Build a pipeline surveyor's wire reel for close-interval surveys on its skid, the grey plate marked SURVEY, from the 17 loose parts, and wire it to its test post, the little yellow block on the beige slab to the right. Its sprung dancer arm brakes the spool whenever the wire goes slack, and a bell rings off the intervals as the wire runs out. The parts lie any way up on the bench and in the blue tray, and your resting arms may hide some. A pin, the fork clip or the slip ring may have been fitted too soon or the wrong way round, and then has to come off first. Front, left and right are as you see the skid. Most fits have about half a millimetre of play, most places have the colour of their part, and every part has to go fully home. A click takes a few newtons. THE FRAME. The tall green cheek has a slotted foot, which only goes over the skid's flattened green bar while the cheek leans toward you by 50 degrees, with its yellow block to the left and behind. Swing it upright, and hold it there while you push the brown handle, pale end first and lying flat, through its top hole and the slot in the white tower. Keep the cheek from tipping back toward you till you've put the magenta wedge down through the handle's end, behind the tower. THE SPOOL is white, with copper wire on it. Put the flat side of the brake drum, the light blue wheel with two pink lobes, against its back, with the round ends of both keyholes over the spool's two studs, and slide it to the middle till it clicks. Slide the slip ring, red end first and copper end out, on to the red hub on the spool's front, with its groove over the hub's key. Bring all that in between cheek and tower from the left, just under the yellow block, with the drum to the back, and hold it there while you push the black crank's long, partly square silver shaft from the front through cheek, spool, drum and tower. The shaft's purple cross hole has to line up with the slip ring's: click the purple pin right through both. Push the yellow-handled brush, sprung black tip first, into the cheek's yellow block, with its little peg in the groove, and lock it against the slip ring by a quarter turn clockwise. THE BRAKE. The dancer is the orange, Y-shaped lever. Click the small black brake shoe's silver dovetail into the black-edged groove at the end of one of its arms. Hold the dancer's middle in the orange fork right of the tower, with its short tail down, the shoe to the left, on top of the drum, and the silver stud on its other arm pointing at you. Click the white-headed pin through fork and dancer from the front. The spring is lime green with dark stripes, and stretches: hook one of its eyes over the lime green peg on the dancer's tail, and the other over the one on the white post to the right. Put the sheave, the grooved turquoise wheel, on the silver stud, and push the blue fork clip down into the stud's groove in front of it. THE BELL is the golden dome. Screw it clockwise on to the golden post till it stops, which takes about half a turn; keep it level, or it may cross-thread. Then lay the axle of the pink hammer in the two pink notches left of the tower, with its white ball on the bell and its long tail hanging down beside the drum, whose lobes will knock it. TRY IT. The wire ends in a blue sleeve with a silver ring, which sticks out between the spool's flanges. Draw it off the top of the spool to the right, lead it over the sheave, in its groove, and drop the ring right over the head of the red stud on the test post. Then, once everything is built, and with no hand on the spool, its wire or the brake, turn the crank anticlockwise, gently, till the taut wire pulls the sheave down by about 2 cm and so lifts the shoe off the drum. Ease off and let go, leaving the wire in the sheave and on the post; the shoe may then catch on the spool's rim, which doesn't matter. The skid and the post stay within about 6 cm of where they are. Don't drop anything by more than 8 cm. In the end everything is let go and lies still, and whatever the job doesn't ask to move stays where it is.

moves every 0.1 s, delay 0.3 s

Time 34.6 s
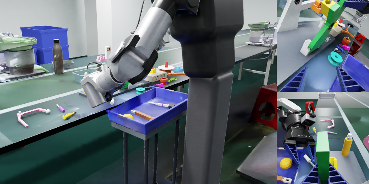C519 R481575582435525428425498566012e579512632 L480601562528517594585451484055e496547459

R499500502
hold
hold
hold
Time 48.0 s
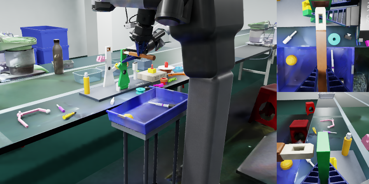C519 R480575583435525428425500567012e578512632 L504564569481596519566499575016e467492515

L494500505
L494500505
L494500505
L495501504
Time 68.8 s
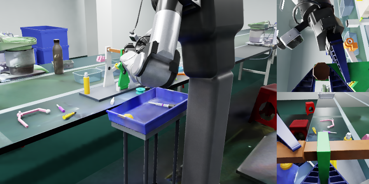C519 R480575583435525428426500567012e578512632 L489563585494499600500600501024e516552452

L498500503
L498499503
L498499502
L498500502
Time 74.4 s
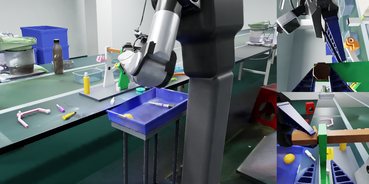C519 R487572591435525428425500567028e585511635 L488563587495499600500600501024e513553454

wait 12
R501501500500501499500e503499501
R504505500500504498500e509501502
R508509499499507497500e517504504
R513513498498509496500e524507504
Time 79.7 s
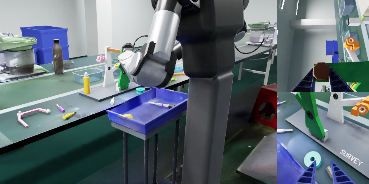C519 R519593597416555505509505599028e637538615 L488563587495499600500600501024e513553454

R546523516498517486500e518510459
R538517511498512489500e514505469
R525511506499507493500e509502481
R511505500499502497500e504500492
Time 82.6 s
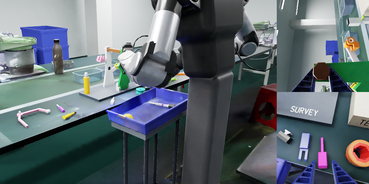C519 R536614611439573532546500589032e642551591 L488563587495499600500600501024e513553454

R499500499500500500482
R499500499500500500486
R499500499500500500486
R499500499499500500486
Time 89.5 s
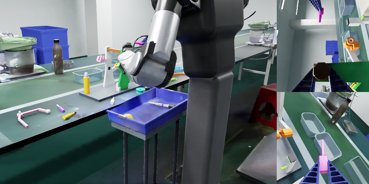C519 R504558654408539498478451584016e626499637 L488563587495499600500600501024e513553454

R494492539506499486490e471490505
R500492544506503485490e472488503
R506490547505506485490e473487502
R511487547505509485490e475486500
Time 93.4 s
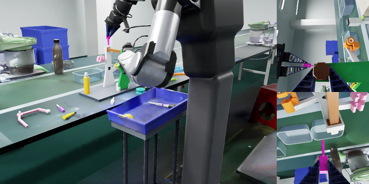C519 R459547613462587532430495428016e552488613 L488563587495499600500600501024e513553454

hold
hold
hold
hold
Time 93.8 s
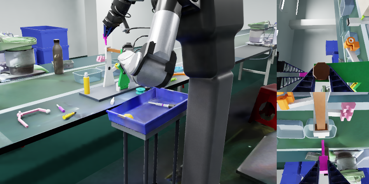C519 R458547609461586533434499425016e550488609 L488563587495499600500600501024e513553454

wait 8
R500502500
R500504500
R501506500
R501507499e501491499
R501506499e500488498
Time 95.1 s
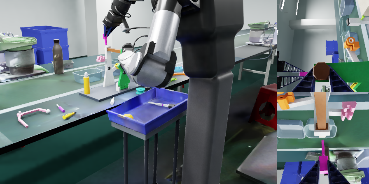C519 R458547610461586533434499425016e550487610 L488563587495499600500600501024e513553454

R500502502
R500503501
R500503499
R501504499e500493497
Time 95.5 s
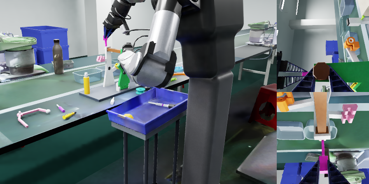C519 R459549610461586532434499425016e550485609 L488563587495499600500600501024e513553454

R501505499e499492497
R500503501
R500503500
R500504499
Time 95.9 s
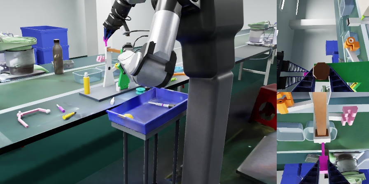C519 R459550610461586532434499425016e550484609 L488563587495499600500600501024e513553454

R500505499
R501506498
R501506499e499496497 L498500501
R501505499e499496497
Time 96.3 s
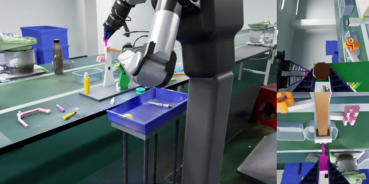C519 R459551610461586533434499425016e550483609 L488563587495499600500600501024e513553454

hold
hold
hold
L498500500
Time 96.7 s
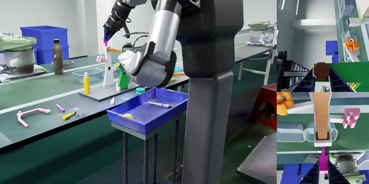C519 R459553610461586532434498425016e550483608 L488563587495499600500600501024e513553454

L498500500
L498500500
L498500500
L498500500
L498500500
L498500500
L498500500
L498500500
R500502500 L498500500
R500504500 L498500500
R500505499 L498500500
R501506500 L498500500
R501506500 L498500500
R500505500 L498500500
R500505500 L498500500
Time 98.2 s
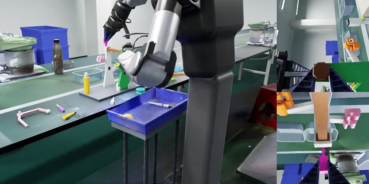C519 R459553610461586533434499425016e550483608 L488563587495499600500600501024e513553454

R500506500 L498500500
R500506500 L498500500
R500505500 L498500500
R500505500 L498500500
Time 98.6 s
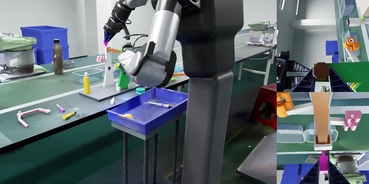C519 R459555609461586533434499425016e550484608 L488563587495499600500600501024e513553454

R500506500 L498500500
R500505500 L498500500
R500503501e500497498 L498500500
R500502501e500496498 L498500500
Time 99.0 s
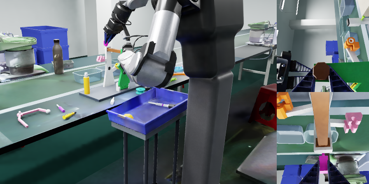C519 R459556609461586533434499425016e550484608 L488563587495499600500600501024e513553454

L498500500
L498500500
L498500500
L498500500
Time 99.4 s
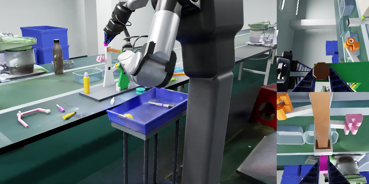C519 R459557609461586533434499425016e550483608 L488563587495499600500600501024e513553454

L498500500
L498500500
L498500500
L498500500
L498500500
L498500500
L498500500
L498500500500499500517
L498500500500499500517
L499500500500499501514
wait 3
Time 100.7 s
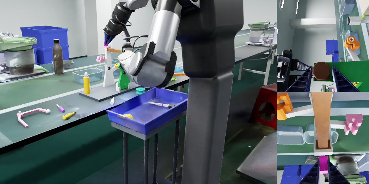C519 R459557609461586533434499425016e550483608 L487562588494499600500600501038e513553454

hold
L501500497
L501500495
L501499494
L501499494500501500500
L501500494
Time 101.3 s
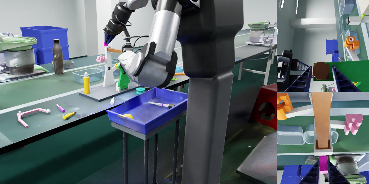C519 R459557609461586533434499425016e550483608 L487563587494499600500600501039e514553454

L500500495
L500500495
L500499496
L500499496
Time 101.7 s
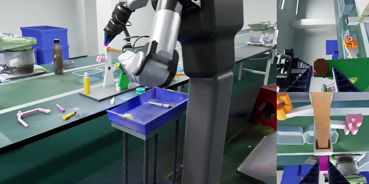C519 R459557609461586533434499425016e550483608 L488563585495499600499600501039e515552452

L501499496
L501500496
L501500497
L500499497
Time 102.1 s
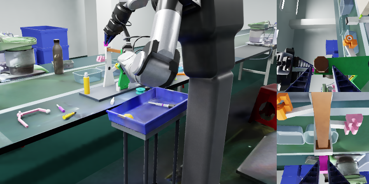C519 R459557609461586533434499425016e550483608 L488563583495499600500600501039e516551451

L500499497
L500499498
hold
R500502500
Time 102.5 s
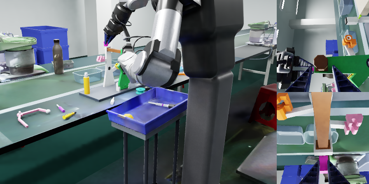C519 R459557609461586533434499425016e550483608 L488563582495499600500600501039e517551450

R500504500
R500505500
R500505500
R500505500
R500505501
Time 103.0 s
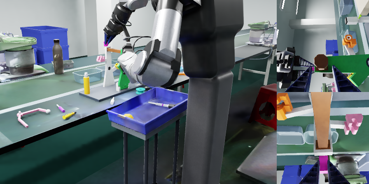C519 R459557609461586533434498425016e550483608 L488563581495499600500600501039e517551449

R500505501
R500504500
R501504500
R501504500
R501504500
R500504501
R500504501
R501504500
R501504500
R501504500
R500504501
R500505501
R500506500
R501506500
R501506500
R501506500
R501506500
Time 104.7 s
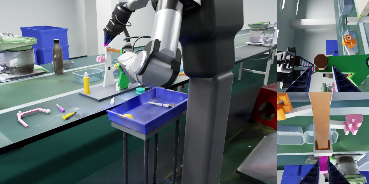C519 R459557609461586533434498425016e550484608 L488563581495499600500600501039e517551449

R501506500
R501505500
R501505500
R501505500
R501505500
R501505500
R501506500
R501505500
R501505500
R500503500
R500500500
R500500500500500500514
R500501500500500500514
R500501500500500500510
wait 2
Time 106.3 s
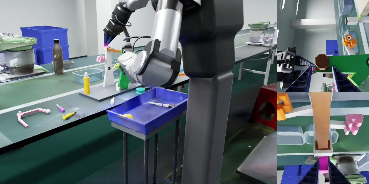C519 R459557609461586533434499425022e549484608 L488563581495499600500600501039e517551449

hold
R502495497
R504489495
R505485495
R505486494
R504489495
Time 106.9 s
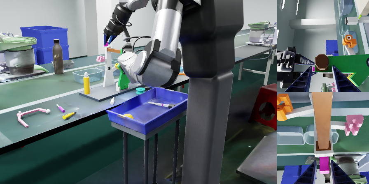C519 R460557609461586533434499425028e550483608 L488563581495499600500600501039e517551449

R501494497
R500498499
hold
hold
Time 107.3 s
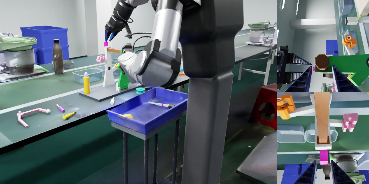C519 R461552607461586533434499425028e551480609 L488563581495499600500600501039e517551449

L498501498500499498500e500499499
L493503495498496493500e500496495
L486506490496492486500e500493491
L483508485495488481500e500489487
L482512480494486478500e500487484
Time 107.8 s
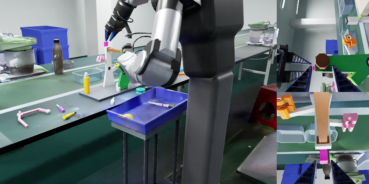C519 R461552607461586533434499425028e551480609 L486563580492500600505600500039e517549448

L485516475493485475500e500484483
L487518471493483474500e500483483
L492519470493483475500e500483484
L497519470493484477500e500484486
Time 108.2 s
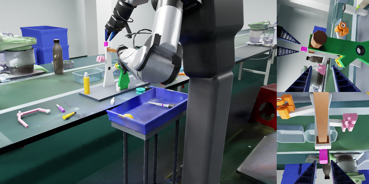C519 R461552607461586533434499425028e551480609 L478568572474515595537593496039e517545443

L501517472494486480500e500486488
L504514478496489485500e500489491
L504509486497494491500e500493495
L502503495499498496500e500497498
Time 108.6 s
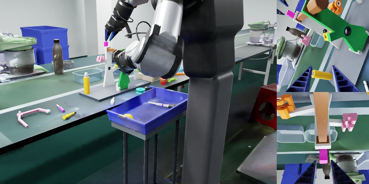C519 R461552607461586533434499425028e551480609 L475576559460535585567575500039e517539437

hold
hold
hold
hold
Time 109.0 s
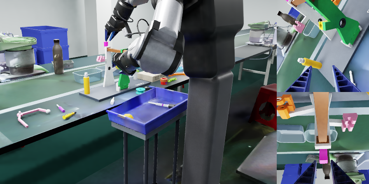C519 R461552607461586533434499425028e551480609 L476578556459540582573569503039e516536435

L500501500500499499500e499500501
L501505502501498495500e497503503
L505510505502496489500e495506506
L507517507502493484500e493510510
L511521510502492480500e491513514
L516525512502491476500e489514517
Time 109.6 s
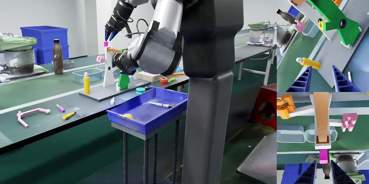C519 R461552607461586533434499425028e551480609 L476580556459541581576565505039e516537436

L522527514501490472500e487515520
L529530515499490470500e485516523
L534531515498489469500e483515526
L540531512495489469500e482514528
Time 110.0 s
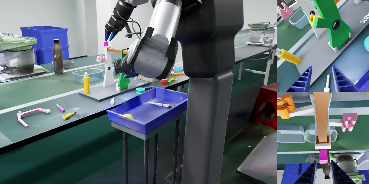C519 R461552607461586533434499425028e551480609 L482589560464552578591537518039e512542442

L546531508492490470500e482513531
L549529505489490471500e481511533
L550527498486491473500e481509535
L549523492483492477500e481507536
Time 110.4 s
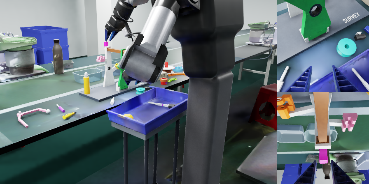C519 R461552607461586533434499425028e551480609 L497602565480569570594494534039e505548453

L546521485481492481500e482504536
L540516480480493485500e483502536
L533514473478494489500e484499535
L525510470478494493500e485498534
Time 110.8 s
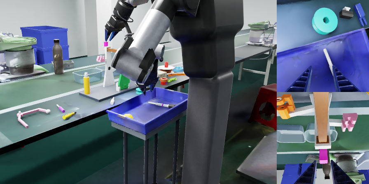C519 R461552607461586533434499425028e551480609 L518613563501586551580469552039e497551467

L517507469479495497500e487496531
L510504469480495500500e489495529
L504502471482496502500e490494526
L500501475485497503500e492494521
